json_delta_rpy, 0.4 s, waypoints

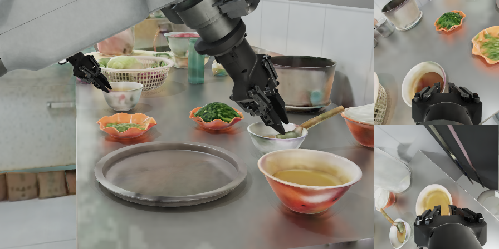R 593 -357 193, 61 12 -79, -53 -67 -51, 23. L 363 434 81, 68 -11 -73, -47 -82 -32, 20. Camera 287 -1006 413, 21 93 -30, 97 -22 1

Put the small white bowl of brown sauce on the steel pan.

{"right": {"grip": 0.27}, "left": {"position": {"x": 16.9, "y": -3.7, "z": -20.2}, "rotation": {"roll": -0.5, "pitch": 0.1, "yaw": 0.0}, "grip": 0.00}}
